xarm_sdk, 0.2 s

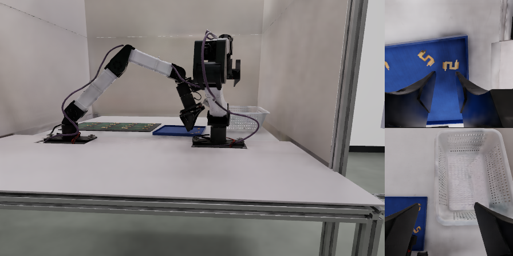R 233 -332 236, 90 -7 -43, -7 -100 0, 94. L 146 -183 35, -6 -38 -92, -98 21 -2, 36. Camera -890 -273 226, 98 8 -18, 8 -100 0
right.set_servo_cartesian([232.9, -331.6, 236.4, -179.7, -64.5, -4.5])
right.set_gripper_position(848)
left.set_servo_cartesian([145.7, -183.3, 35.4, -178.9, -22.7, -102.3])
left.set_gripper_position(326)

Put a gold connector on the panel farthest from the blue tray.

right.set_servo_cartesian([232.8, -331.8, 236.5, -179.7, -64.5, -4.6])
right.set_gripper_position(845)
left.set_servo_cartesian([136.7, -191.2, 40.4, -180.7, -23.5, -104.1])
left.set_gripper_position(319)
